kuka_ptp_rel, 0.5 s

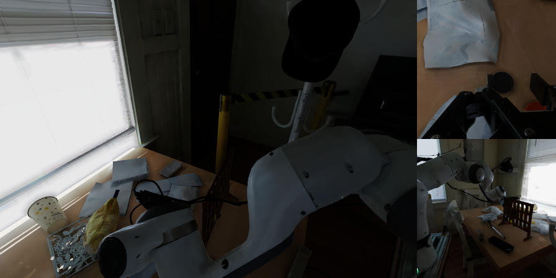R joints 40 64 4 -62 -48 102 -54, 629 346 45, 29 -65 -70, -89 -45 5, 49. Camera 288 590 642, 59 -61 -53, -71 -70 3

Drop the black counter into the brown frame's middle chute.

PTP_REL {A1 0.12, A2 0.81, A3 -0.53, A4 -0.45, A5 -0.25, A6 1.03, A7 0.81}
GRIP(47.7)
